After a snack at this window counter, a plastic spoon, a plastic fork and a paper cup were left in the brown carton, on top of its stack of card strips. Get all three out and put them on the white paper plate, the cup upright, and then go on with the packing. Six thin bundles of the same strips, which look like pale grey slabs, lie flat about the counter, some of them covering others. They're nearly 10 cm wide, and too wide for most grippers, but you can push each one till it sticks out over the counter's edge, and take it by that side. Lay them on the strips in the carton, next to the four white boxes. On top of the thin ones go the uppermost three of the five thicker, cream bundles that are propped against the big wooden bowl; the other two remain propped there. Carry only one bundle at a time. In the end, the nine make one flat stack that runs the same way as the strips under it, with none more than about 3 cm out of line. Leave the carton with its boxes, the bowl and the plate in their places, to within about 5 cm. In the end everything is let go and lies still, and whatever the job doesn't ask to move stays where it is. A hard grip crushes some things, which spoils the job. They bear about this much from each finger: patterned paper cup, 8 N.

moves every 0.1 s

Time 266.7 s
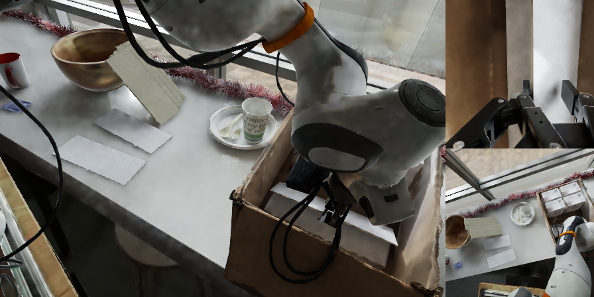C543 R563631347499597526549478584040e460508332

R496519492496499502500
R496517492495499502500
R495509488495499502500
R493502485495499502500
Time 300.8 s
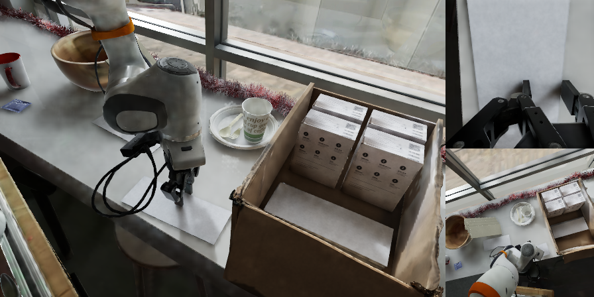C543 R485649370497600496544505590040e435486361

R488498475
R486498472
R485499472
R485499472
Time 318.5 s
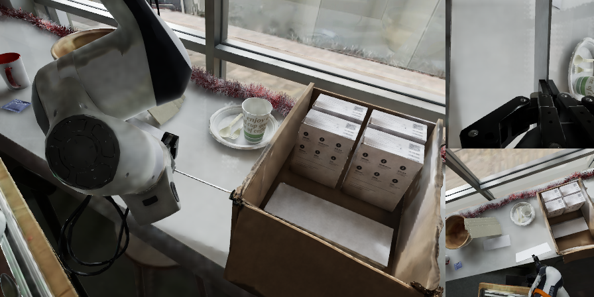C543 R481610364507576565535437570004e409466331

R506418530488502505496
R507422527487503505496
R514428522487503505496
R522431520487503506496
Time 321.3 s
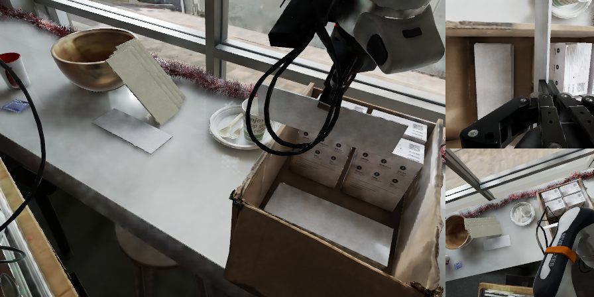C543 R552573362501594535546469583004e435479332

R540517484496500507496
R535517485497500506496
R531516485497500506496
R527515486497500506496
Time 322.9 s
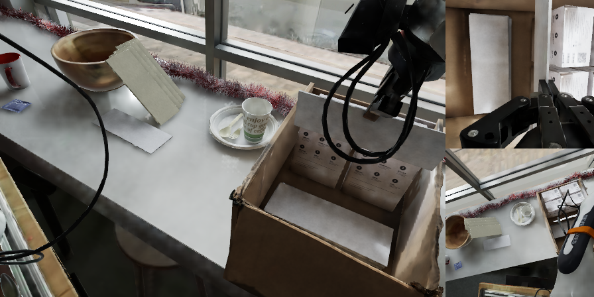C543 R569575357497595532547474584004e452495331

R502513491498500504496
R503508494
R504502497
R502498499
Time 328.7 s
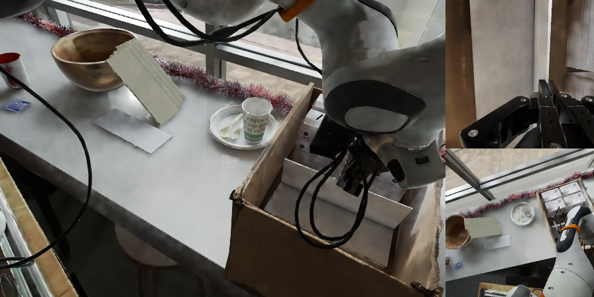C543 R569616356496595530548476584004e461509333

R498499500
R497500500
R497500500
R497500500
R497500500
R497500500
R497499500
R497502499500501500536
R496505497500501500536
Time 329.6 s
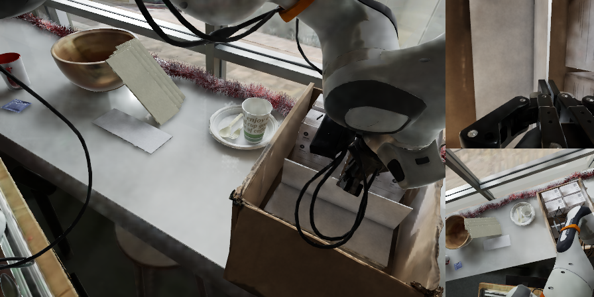C543 R569617356496595530548476584010e461509333

R496508496500501499534
R495510495499501498526
R496511495499500498517
R497511495499500497508
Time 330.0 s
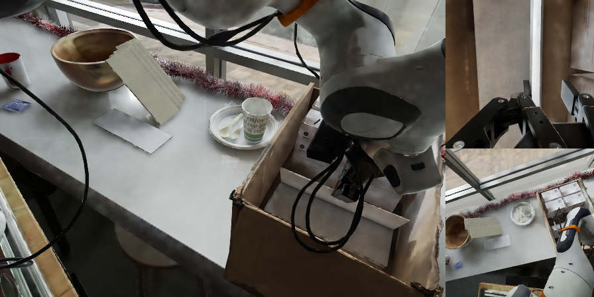C543 R568619355496595530549476584040e461509333

R498511495499501496500
R498511495498501496500
R496512494498501496500
R495512493498500497500
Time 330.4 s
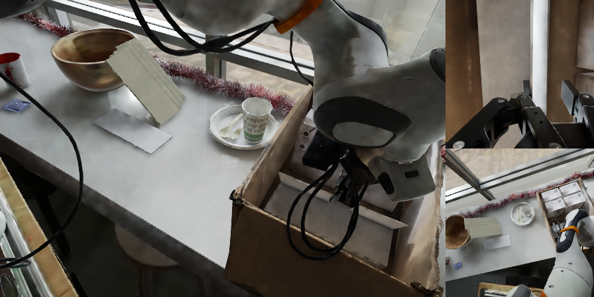C543 R568622353497596529549476584040e461509333

R493514489499500497500
R491516485
R490520483498500498500
R490522483497500499500
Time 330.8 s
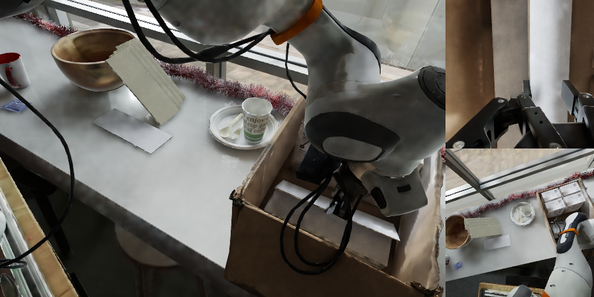C543 R565627349497596528549477584040e461509332

R491524486496500500500
R493525488495500500500
R493522486494500500500
R492518482494500500500
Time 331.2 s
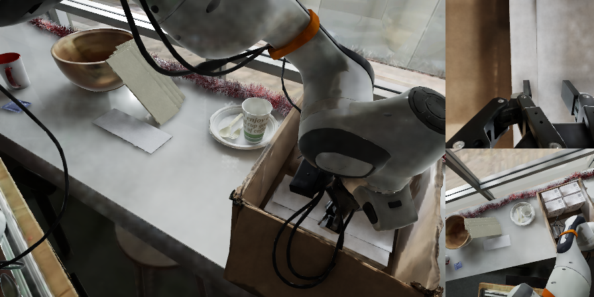C543 R563633346495597525550480584040e461510332

R493492484494499500500
R495468486495499499500
R496442491496499499500
R493423495
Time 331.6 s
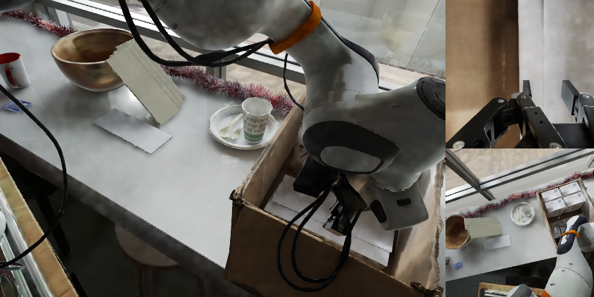C543 R564626343496597523549482585040e460507333

R486414499
R481413501498498501500
R467423508498494501500
R456432514497491500500
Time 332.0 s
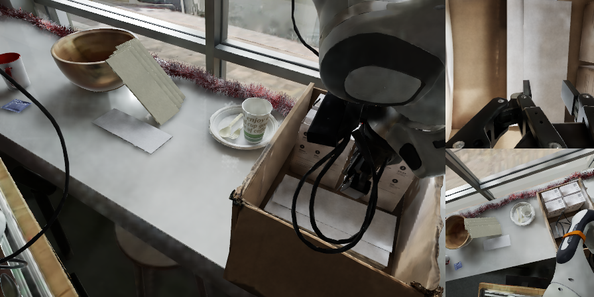C543 R562600345496597523546481587040e452495333

R447453519497488500500
R443470521497486499500
R441483521498485499500
R452491513498488499500
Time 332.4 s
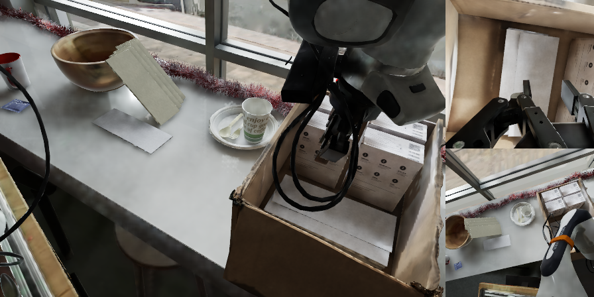C543 R550590353493597523535481592040e442484335

R454496513498488498500
R455499515498487496500
R453500519498486495500
R460500515497488495500
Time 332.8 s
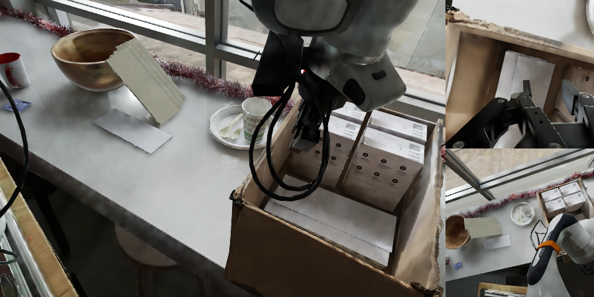C543 R539590358491597522524480595040e435479336

R459499516497488495500
R458500517497487495500
R454501519497486495500
R462501514497489495500
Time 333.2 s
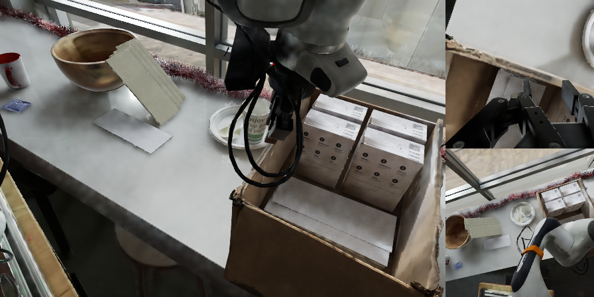C543 R528591365490597521512480597040e428474337

R461502515497489495500
R460503516498488494500
R456504519497487494500
R463503514497490495500
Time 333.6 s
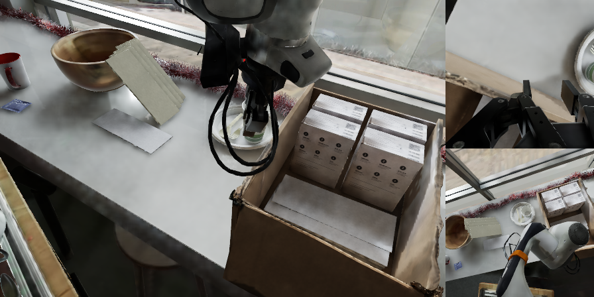C543 R518592372489597520502480598040e422471338

R463503515497490495500
R462504516497490494500
R459507518497488494500
R465505514497490494500
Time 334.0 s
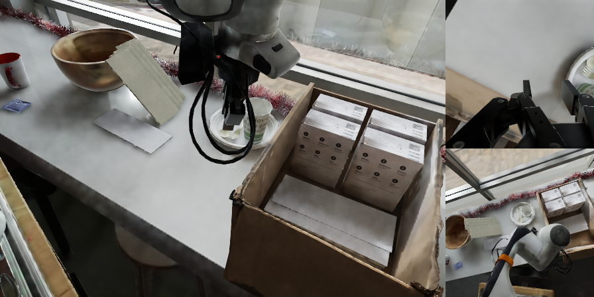C543 R508595379488598518493481598040e417469338

R465506515497490494500
R464507515497490494500
R461508518497489494500
R468506513497491494500
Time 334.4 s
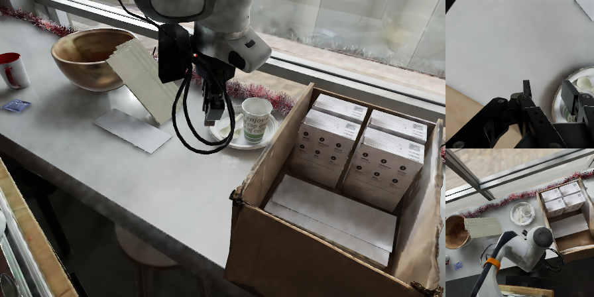C543 R498598386488598516484482597040e413468339

R467506514497491494500
R466506515497491493500
R462508518497490493500
R468506514497492494500
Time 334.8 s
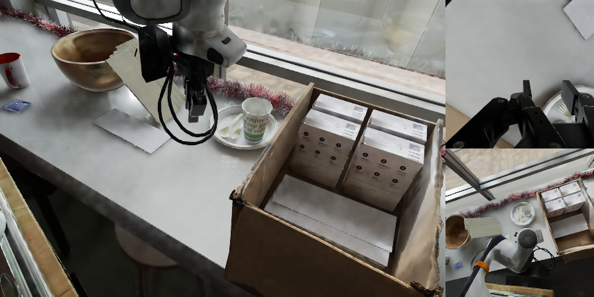C543 R488601392489598514475484595040e410467340

R467506514497492494500
R467506515497492494500
R464507518497491493500
R470505515497493494500
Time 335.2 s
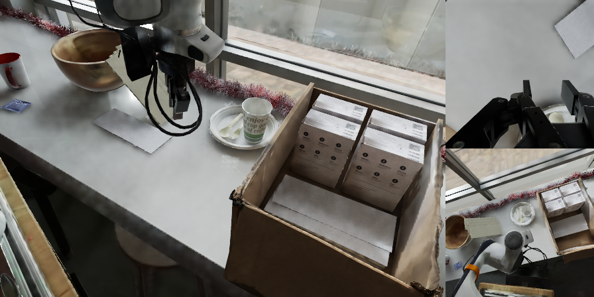C543 R479604399489599511466486593040e407467342

R469506515497493494500
R468506516498492494500
R464508519498491493500
R470506515498493493500
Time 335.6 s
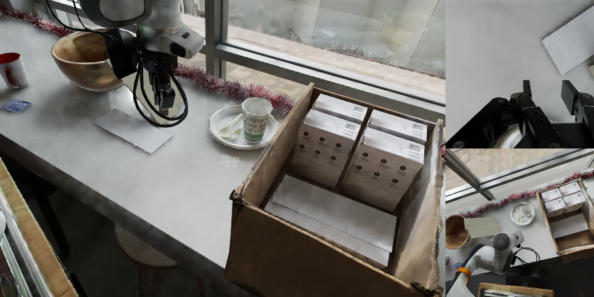C543 R469607405490599509459487590040e405466343

R469506516498493493500
R469506516498492494500
R466507519498491494500
R472506515499493494500
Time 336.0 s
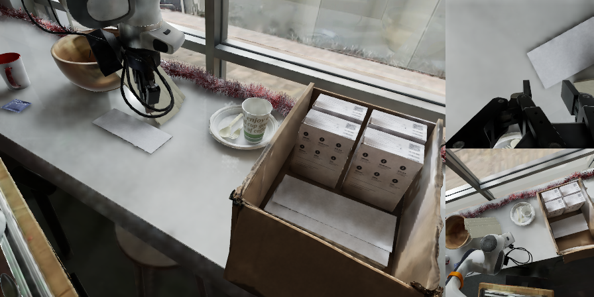C543 R459610412491599507451490587040e404466345

R471508517499493494500
R470510519499492494500
R466512523499491494500
R472511519499492495500
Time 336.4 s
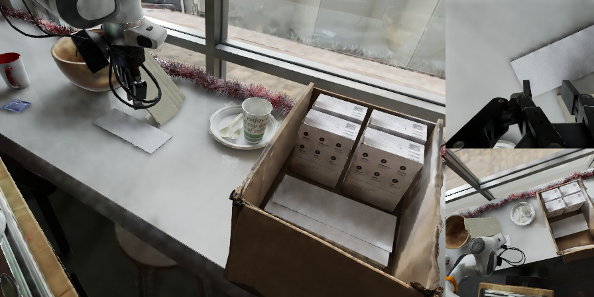C543 R450612417493600504444493583040e403467347

R471512521499492496500
R470512522500492496500
R466513526500491495500
R472511523500493496500
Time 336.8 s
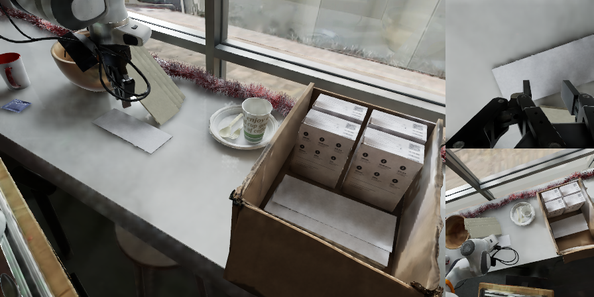C543 R440615423495600502437496578040e404468350

R470511524500492496500
R470512527500492496500
R466513531501491496500
R471511527501493497500
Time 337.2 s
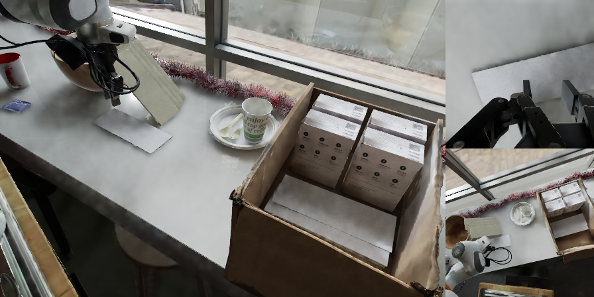C543 R431618429498600499431499573040e405469354

R470511528501492498500
R469512530501491498500
R465513533501491498500
R470511528501493498500
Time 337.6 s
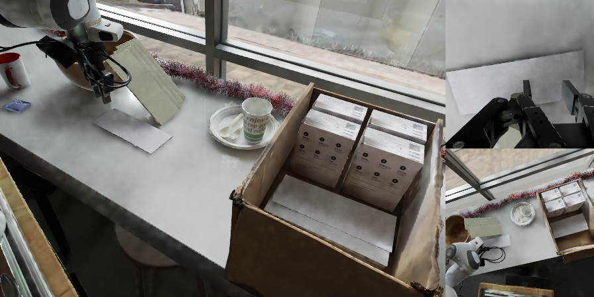C543 R422621436499600498426500567040e406471359

R470514529501492498500
R470517530501492498500
R468521532500491498500
R475518527500493498500
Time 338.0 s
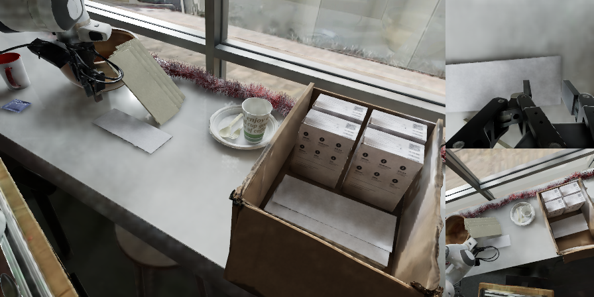C543 R413625443501600498421502561040e408475366

R485526525501495499500
R496532523501497499500
R501536523
R500529520
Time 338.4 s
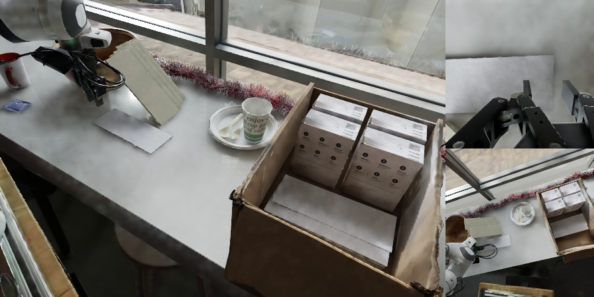C543 R411633447501600496419503559040e410480374

R498527519
R498522517503498499500
R499519516503498499500
R498517515503499499500
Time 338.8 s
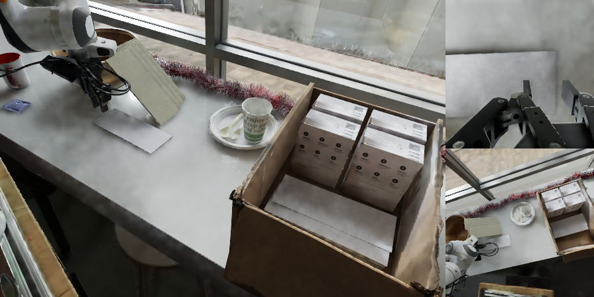C543 R413640450501600496419504558040e412486380

R498515514503499499500
R497513513503499499500
R497511512503499500500
R496510512503499500500
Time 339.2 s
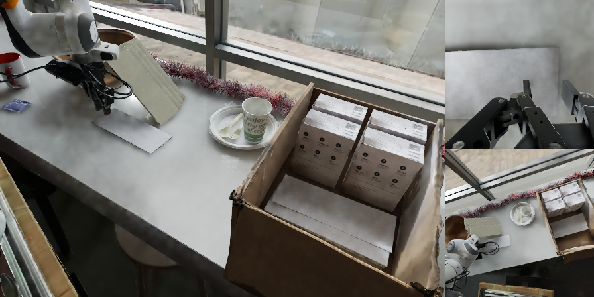C543 R413644451502600495419504558040e413489383

R497510512503499500500
R496508511503498499500
R496506510504498499500
R495503509504498500500
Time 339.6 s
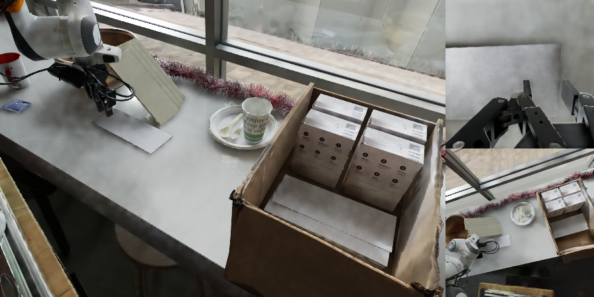C543 R414646452502600495419504558040e413490384

R494502508503499500500
R495500507503499500500
R495500507503499500500
R495500505
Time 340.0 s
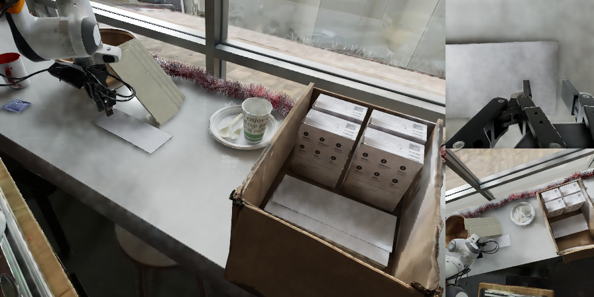C543 R414646454502600497418503558040e413491385

R495500503
R496500501
R498500500
hold
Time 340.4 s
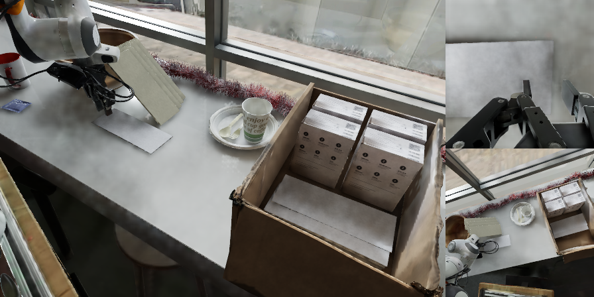C543 R413646454502600498418503557040e413491385

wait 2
R500505500
R499509500500501500500
R500512501
R501513501
R502511502
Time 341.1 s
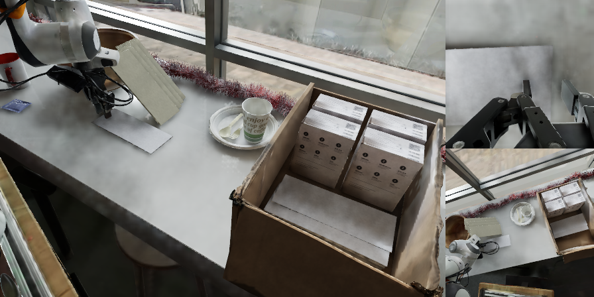C543 R412649454501600498419502558040e414493386

R503508503
R503504503
R503503503
R505503502
R507503500
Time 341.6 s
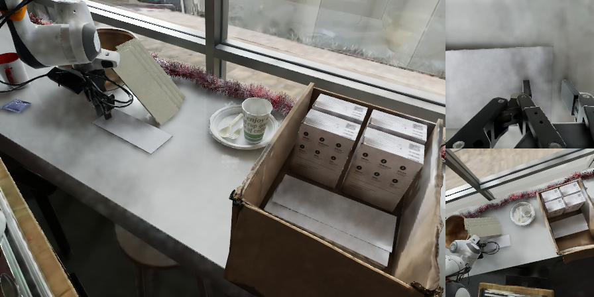C543 R412650454501600498419502558040e414493387

R508502499
R510502498
R511502497
R513502496
R514502494
R515502493
R518501490
R520501488
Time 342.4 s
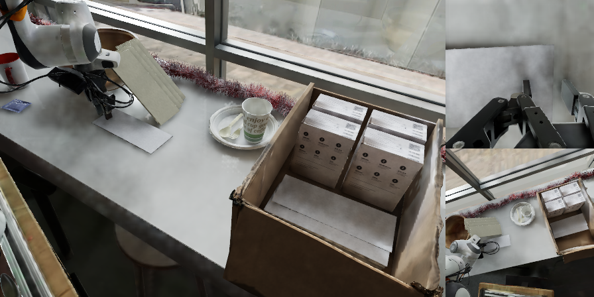C543 R412650454501600499419502558040e414493387

R524501485
R528501482
R532501479
R534502475
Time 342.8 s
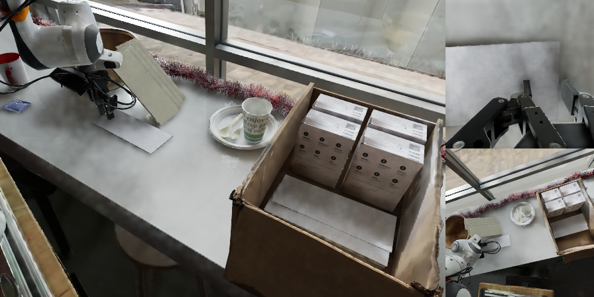C543 R414649454501600500419501559039e414493386

R533502473
R532502471497499499500
R532502470497499499500
R532502469497499499500
